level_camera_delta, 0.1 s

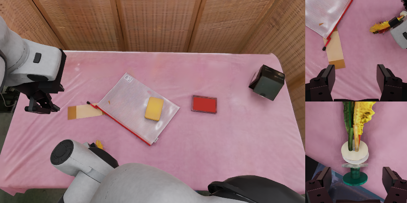R -176 798 -11, 17 97 -20, 80 -2 60, 62. L -263 461 195, 0 100 0, -2 0 -100, 50. Camera 851, 1 93 37, 100 -1 0

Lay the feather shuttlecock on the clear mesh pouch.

R499516497500500502501 L500500500500500500501
